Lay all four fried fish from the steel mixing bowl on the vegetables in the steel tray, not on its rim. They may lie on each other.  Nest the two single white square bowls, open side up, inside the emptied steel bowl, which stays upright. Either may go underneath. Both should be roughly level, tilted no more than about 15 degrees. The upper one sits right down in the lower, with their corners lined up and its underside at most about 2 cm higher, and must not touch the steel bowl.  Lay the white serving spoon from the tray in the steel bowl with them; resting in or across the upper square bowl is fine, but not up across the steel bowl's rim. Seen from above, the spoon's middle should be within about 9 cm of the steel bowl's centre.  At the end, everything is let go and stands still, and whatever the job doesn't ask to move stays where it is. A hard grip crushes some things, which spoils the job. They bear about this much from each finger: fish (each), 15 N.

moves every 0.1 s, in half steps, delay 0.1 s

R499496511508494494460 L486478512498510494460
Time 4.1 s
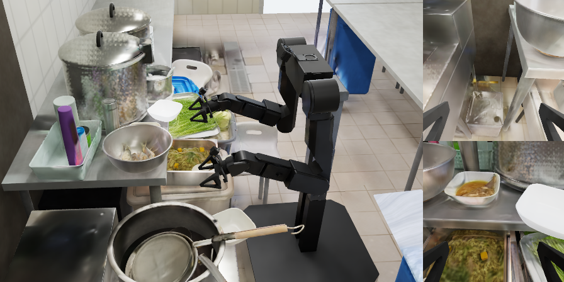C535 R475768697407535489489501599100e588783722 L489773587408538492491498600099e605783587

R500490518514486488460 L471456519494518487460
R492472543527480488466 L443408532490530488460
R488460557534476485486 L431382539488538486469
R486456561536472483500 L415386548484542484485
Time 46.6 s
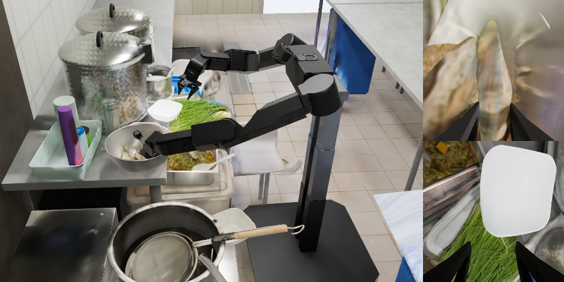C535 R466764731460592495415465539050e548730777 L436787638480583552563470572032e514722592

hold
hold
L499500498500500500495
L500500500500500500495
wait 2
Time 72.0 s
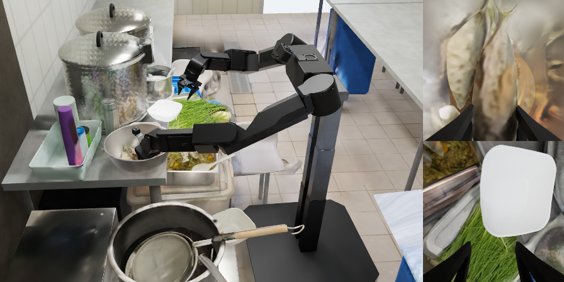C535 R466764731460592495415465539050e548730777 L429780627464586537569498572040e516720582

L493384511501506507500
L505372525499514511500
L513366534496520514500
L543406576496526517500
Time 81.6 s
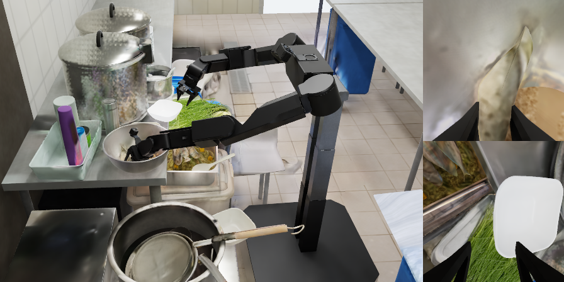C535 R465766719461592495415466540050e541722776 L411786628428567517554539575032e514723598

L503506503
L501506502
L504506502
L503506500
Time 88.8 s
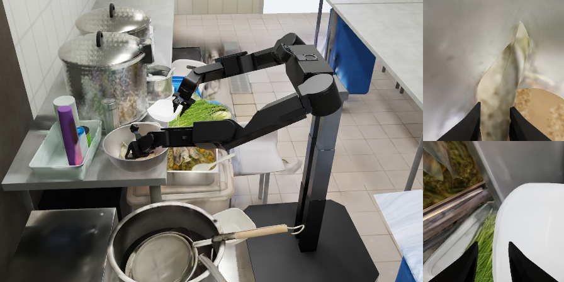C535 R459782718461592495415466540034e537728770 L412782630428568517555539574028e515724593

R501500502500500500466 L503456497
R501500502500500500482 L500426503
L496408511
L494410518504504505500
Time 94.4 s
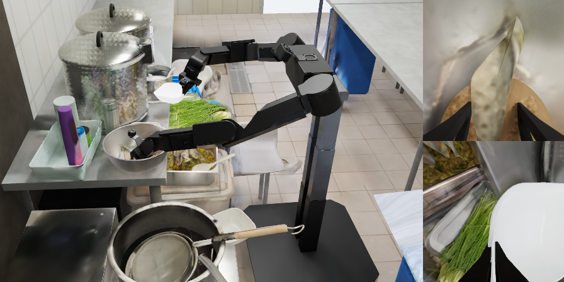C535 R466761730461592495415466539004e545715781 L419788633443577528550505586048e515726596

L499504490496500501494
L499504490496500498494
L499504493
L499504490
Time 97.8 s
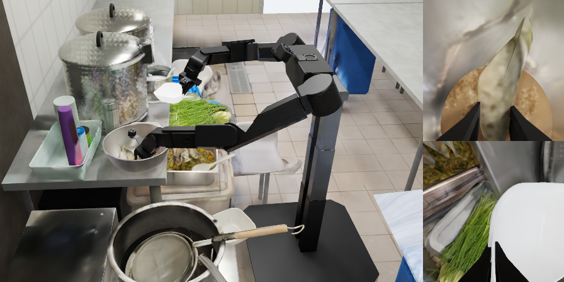C535 R466761730461592495415466539004e545715781 L422788631448584515541509591029e517730594

L523492502498484488500
L521492501498484488500
L520494502499486490500
L517496504501488494500
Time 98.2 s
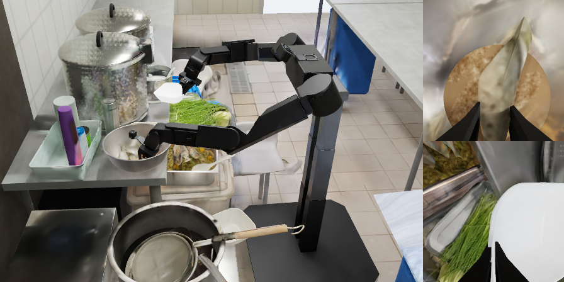C535 R466761730461592495415466539004e545715781 L427788629456590505529508595029e518733593

L511498504502494499500
L508500506503498500500
L504498502
hold
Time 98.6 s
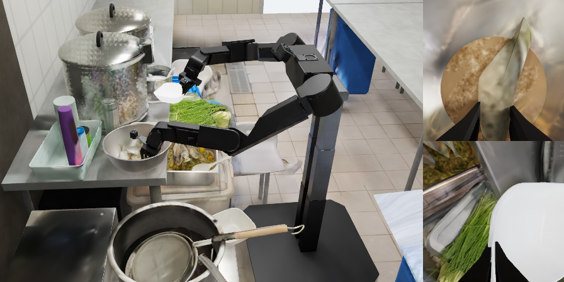C535 R466761730461592495415466539004e545715781 L429787630458590504525508597029e519734593

hold
hold
hold
L499500496
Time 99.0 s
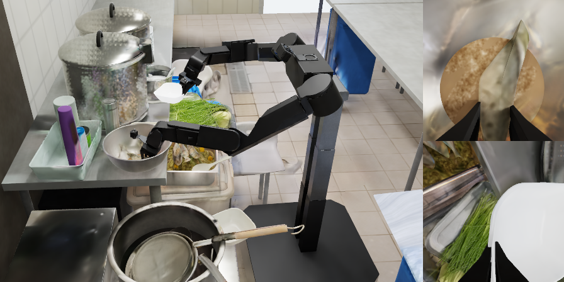C535 R466761730461592495415466539004e545715781 L429787630457590504525507597029e519735593

L501502494
L501502494
L500502497
hold
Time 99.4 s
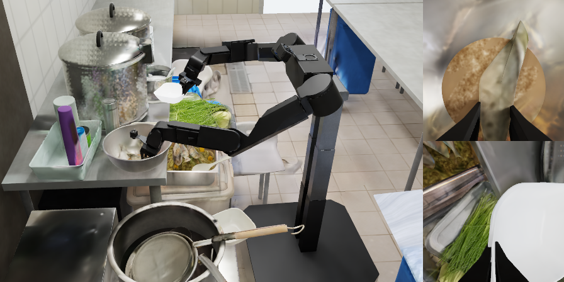C535 R466761730461592495415466539004e545715781 L429787630457590504524507597029e519735593

hold
hold
L500504500500500500533
L500506500499500498533
L501504502499500498520
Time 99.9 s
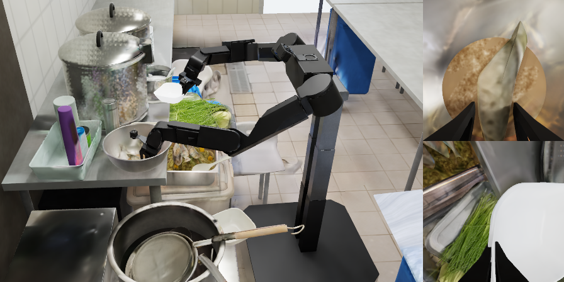C535 R466761730461592495415466539004e545715781 L429787630457590504524507597050e520735593

hold
L498494504504506502500
L495490507507510505500
L492488499509510505500
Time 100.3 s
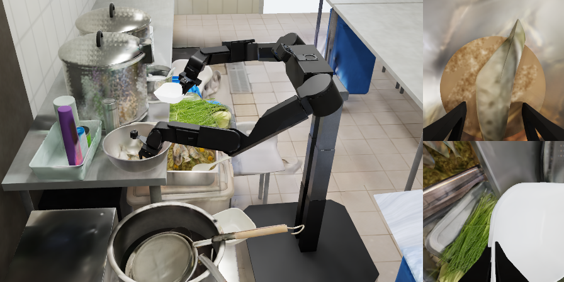C535 R466761730461592495415466539004e545715781 L429787630457590506527507596061e520735593

L492488499509510505500
L490488501509510505500
L488486505511510507500
L486490502511510507500
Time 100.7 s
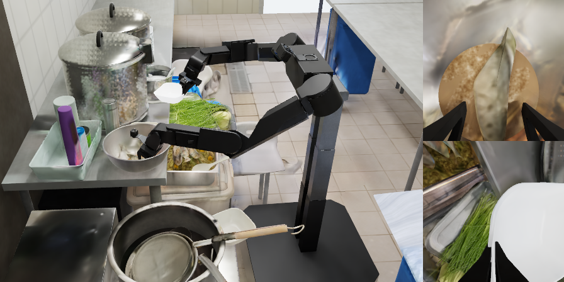C535 R466761730461592495415466539004e545715781 L428786631455588515535502594061e520735590

L486492499511512504500
L484498493508510504500
L477490491508508506500
L479488494509508505500
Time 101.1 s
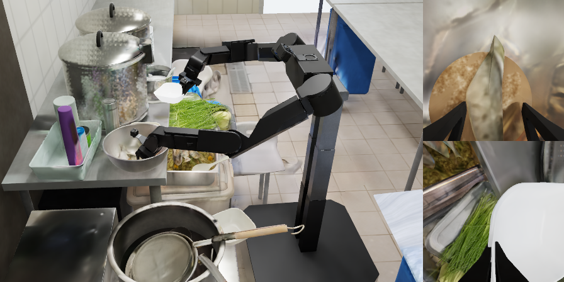C535 R466761730461592495415466539004e545715781 L426786633454585526545497589061e519733589

L481492495510508502500
L486494496506502501500
L491494492
L496492508
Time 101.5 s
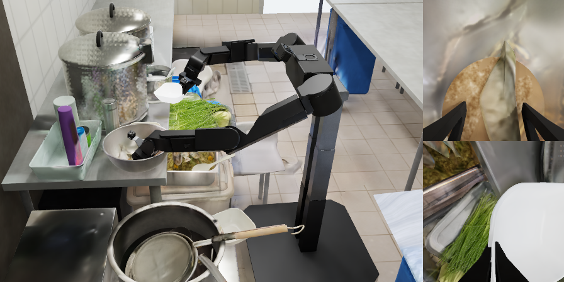C535 R466761730461592495415466539004e545715781 L424786630454583531548494588061e518729589

L498492510
L496490511
L498492510
L496490508
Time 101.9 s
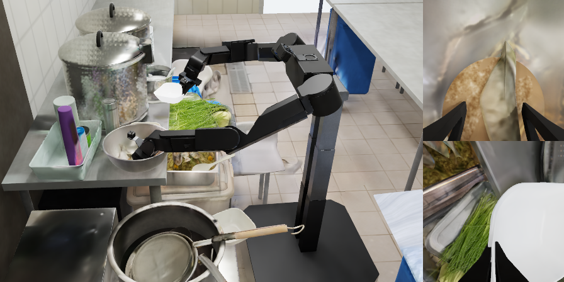C535 R466761730461592495415466539004e545715781 L424786630454583531548494588061e518729589

L498492507
L498494504
hold
hold
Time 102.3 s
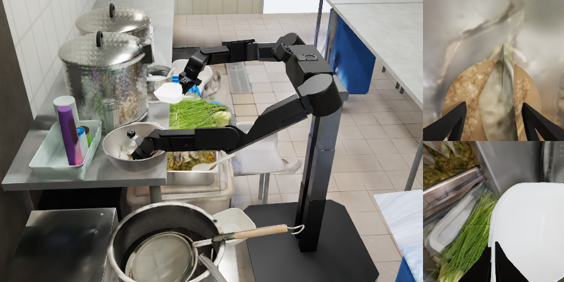C535 R466761730461592495415466539004e545715781 L423785631453583532548493588061e517729589

hold
L498504504500498500495
L497508505500494500495
L498512507499492498495
L498518501499492498500
L500522497
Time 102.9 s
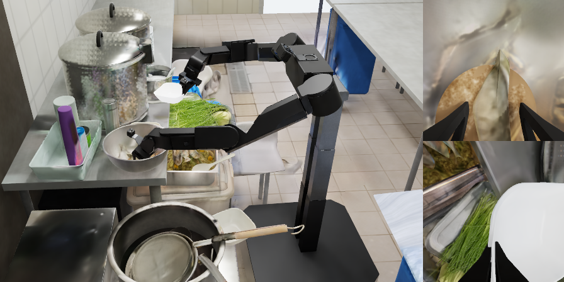C535 R466761730461592495415466539004e545715781 L423786633452582531545493589055e517729591

L502524493
L502518490497498497495
L502512490496498498495
L502508493497500500494
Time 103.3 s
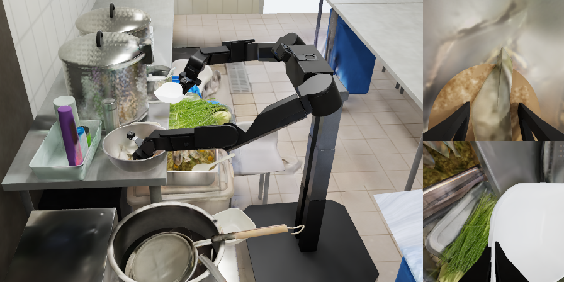C535 R466761730461592495415466539004e545715781 L422788633452582530543492590051e517729593

L502508496
L502510493
L502508493
L503506495
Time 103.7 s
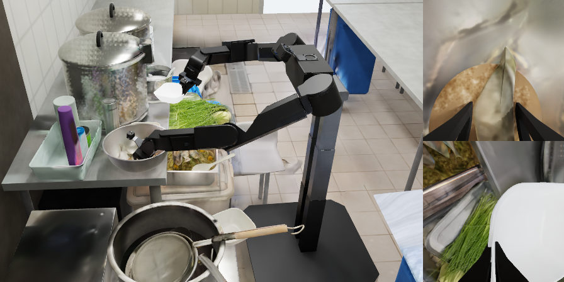C535 R466761730461592495415466539004e545715781 L422788633452582530543493590046e517729593

L503506495
L502504496
L499502496
L499502496
L502504496
L502506496
hold
L500500497499500498495
L501504494499498498495
L500502497
hold
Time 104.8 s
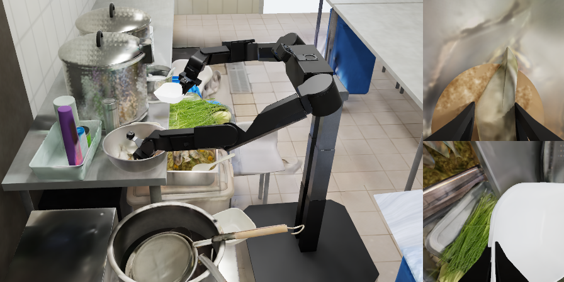C535 R466761730461592495415466539004e545715781 L422788632451582529543493590041e517728593

hold
hold
L500500500500500500495
L499500498500500500495
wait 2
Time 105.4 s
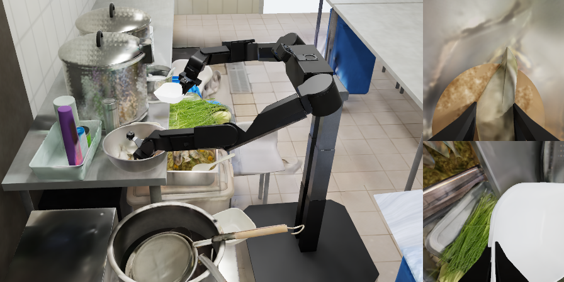C535 R466761730461592495415466539004e545715781 L422788632451582529543493590037e517728593

L502504499
hold
hold
L500500500500500500505
L500500500500500500505
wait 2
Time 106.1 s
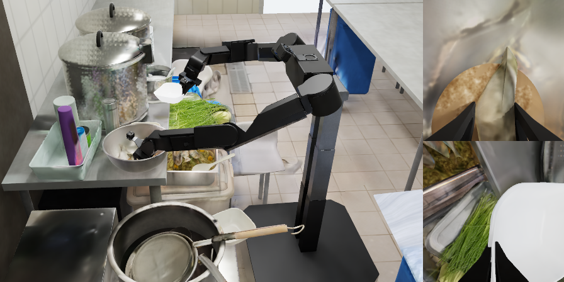C535 R466761730461592495415466539004e545715781 L422788632452582529543493590041e517728593

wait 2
L500500500500500500493
L500500500500500500493
L500500500500500500495
hold
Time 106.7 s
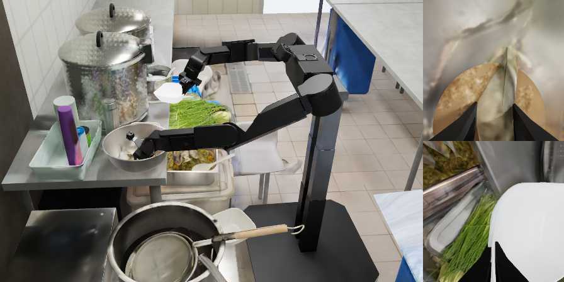C535 R466761730461592495415466539004e545715781 L422788632451582529543493590036e517728593

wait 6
L498496501
L498492501
L500490500
L500488503
L497482505
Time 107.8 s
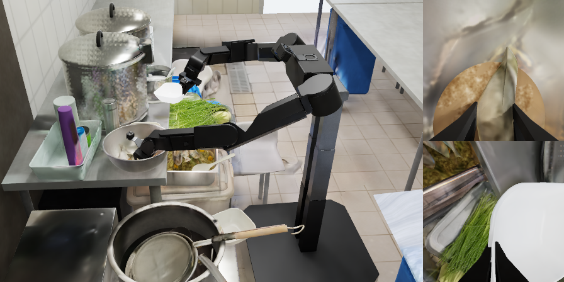C535 R466761730461592495415466539004e545715781 L422788632452583528542494590036e516728593

L497480505
L495484504
L494488499
L496494495
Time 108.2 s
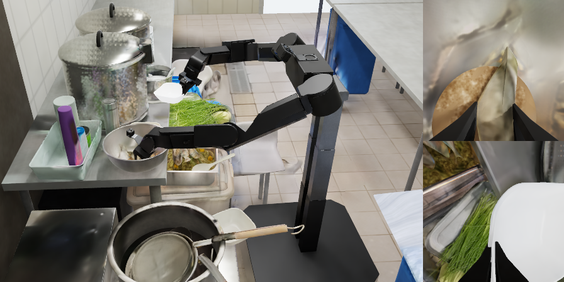C535 R466761730461592495415466539004e545715781 L422786633452583529543494590036e516728593

L499496496
L499496496
L496492495
L497496497
L497496500
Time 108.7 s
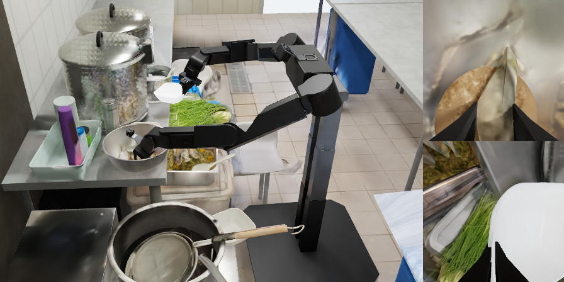C535 R466761730461592495415466539004e545715781 L422786633452583529543494590036e517728592

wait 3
L500480500
L497460500
L493436504
L494432505
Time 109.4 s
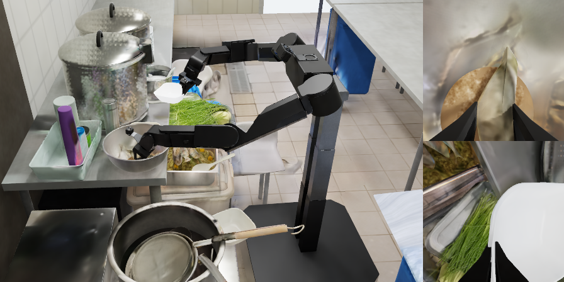C535 R466761730461592495415466539004e545715781 L422782632453584528542493590036e517728591

L494412508502504506500
L494394508501506507500
L493366511501514510500
L497352515499524511500
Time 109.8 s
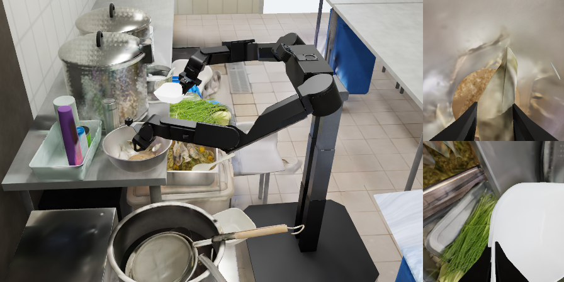C535 R466761730461592495415466539004e545715781 L424768633455584530545492589036e517727587

L531386547497532513500
L566430573497536513500
L593474599498538510500
L604506603497536505500
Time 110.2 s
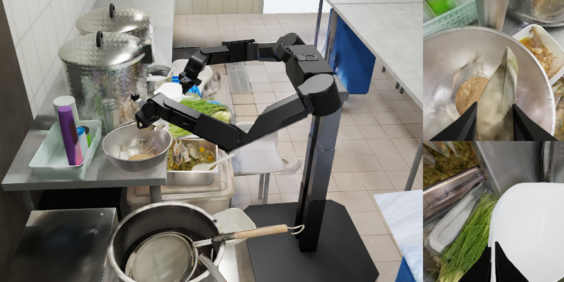C535 R466761730461592495415466539004e545715781 L431748641457582538562497578036e517725583

L604506603498536507500
L603494604498536507500
L604502606496540508500
L604514609498542510500e504514517
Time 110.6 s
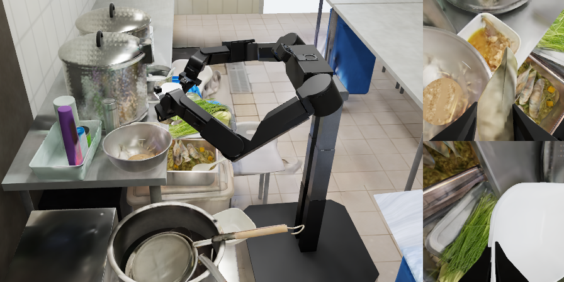C535 R466761730461592495415466539004e545715781 L450749658464582544578501563036e521734584

L594554601498544507500e503514516
L578584578494546508500
L548620546493538501500
L526640525493534501500
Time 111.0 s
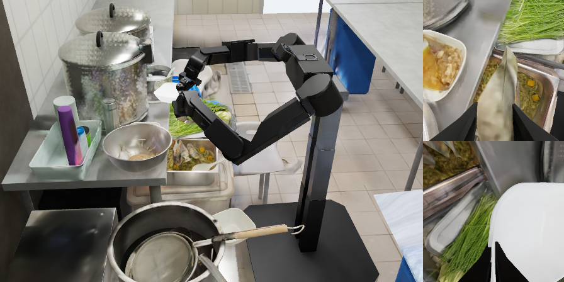C535 R466761730461592495415466539004e545715781 L467759675474580554594507535036e522737586

L510644509492526499500
L504640505490522498500
L504624505493514498500
L501612502495506497500
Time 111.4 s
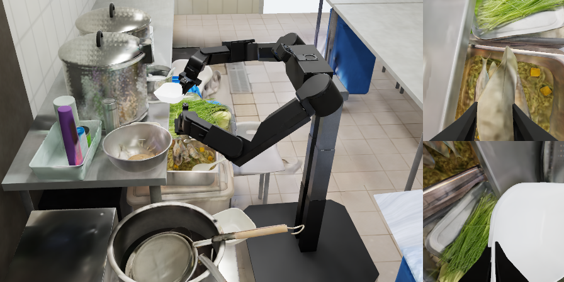C535 R466761730461592495415466539004e545715781 L468785677483581556598511515036e523739589

L502588499495502497500
L502572499493500495500
L505552506
L506542508
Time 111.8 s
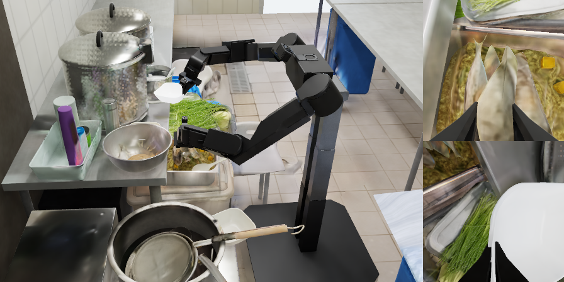C535 R466761730461592495415466539004e545715781 L467800676484582555599510514036e523740593

L509528508497502500515
L509516508497502500515
L509508511498504501509
L509506511
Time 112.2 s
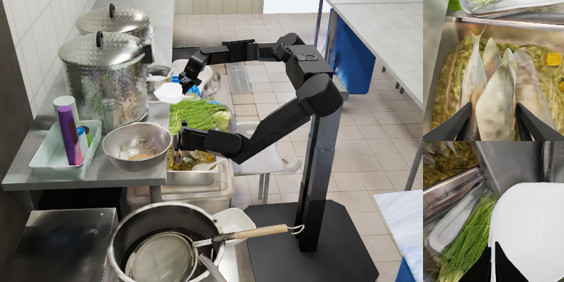C535 R466761730461592495415466539004e545715781 L467803675484582555599509514049e523741595

L510508509
L509506511
L508506509
L506504508
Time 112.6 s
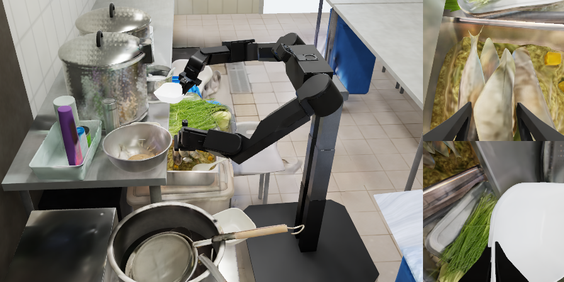C535 R466761730461592495415466539004e545715781 L468804676484582555599510513049e523741595

L503504500
hold
hold
hold
L502476499
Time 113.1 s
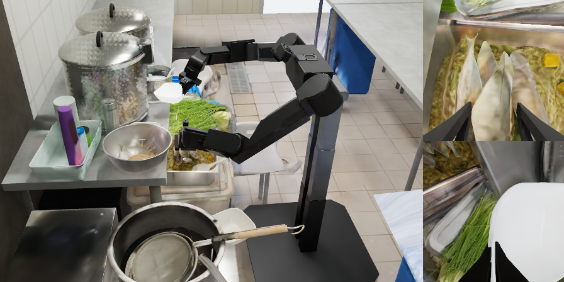C535 R466761730461592495415466539004e545715781 L468804677485582555599510513049e523741595

L504448499
L514412504503498500500
L512394490500494503500
L524376482497492505500
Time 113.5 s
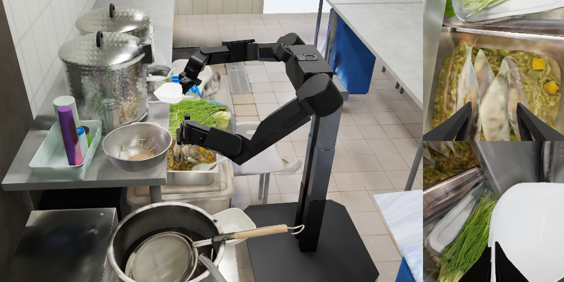C535 R466761730461592495415466539004e545715781 L471795677486585551599508514049e523741592

Re497486503 L536360483495492507500
Re497484503 L551362468496494508500
L558372444495492509500
L562416406492490509500
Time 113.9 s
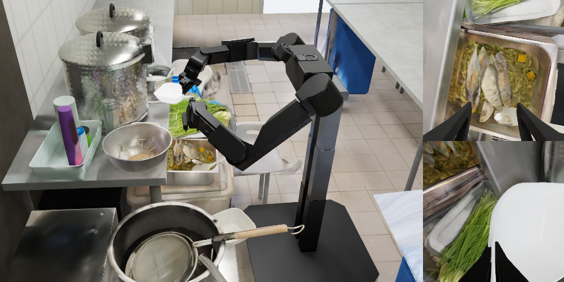C535 R466761730461592496415466539004e545714781 L479772670481589542597511522049e526742582

L568450388491490508500
R501488470499498498497 L572484377490490503500e550478375
R501474445499496498497 L567496377491492505500e554462371
R497454396497488500497 L565504365484494506500
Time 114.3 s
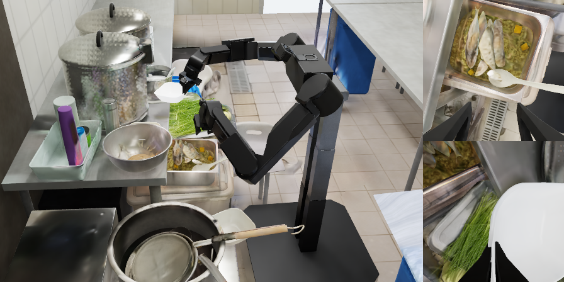C535 R467759730462593496415467540004e543713780 L492766648476591533594514530049e535741563

R500448357495484497497e424496449 L564498374488490505500
R499446337493482498497e411488436 L568504378490490503500e581454391
R499444349499482498497 L570506374490490503500e587436391
R490456350496482495497 L568506366484492503500
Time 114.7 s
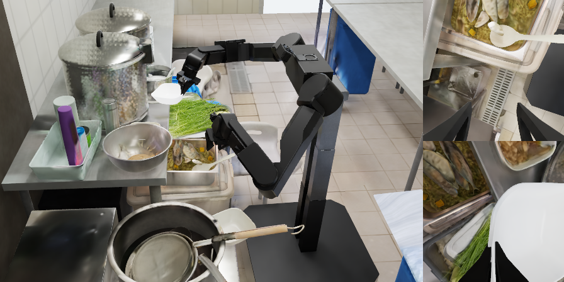C535 R466749707465593493412470536004e531712771 L504769623472593523591519536049e550734541

R482464344496482495497 L564502374487490503500
R465474349496488495497e406462391 L567508377487490503500
R456480360499490496497e415456386 L567506371487488503500e613416429
R445492366499490493497 L562502368487486503500e613404439
